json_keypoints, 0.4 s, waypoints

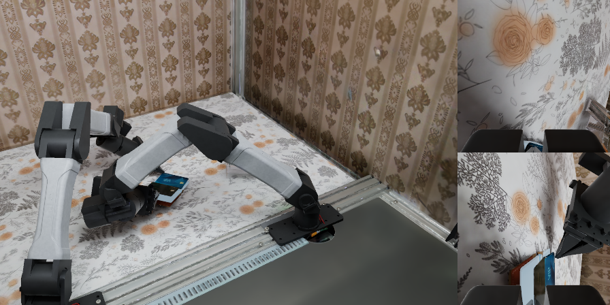R 271 -6 23, 79 -42 -44, 30 -36 88, 1. L 371 -56 22, -2 -73 -68, 0 -68 73, 0. Camera -630 252 762, 74 -39 -55, -47 -88 0
{"right": {"points": [175.4, 44.3, 76.1, 267.4, -2.3, 13.9, 273.7, -9.7, 32.2]}, "left": {"points": [374.2, 32.0, 104.0, 371.5, -62.4, 29.3, 371.5, -48.7, 14.7]}}

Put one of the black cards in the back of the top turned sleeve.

{"right": {"points": [177.9, 36.1, 76.1, 269.7, -11.0, 14.0, 275.8, -18.1, 31.7]}, "left": {"points": [373.5, 34.7, 102.7, 371.4, -58.4, 26.4, 371.4, -44.5, 12.0]}}
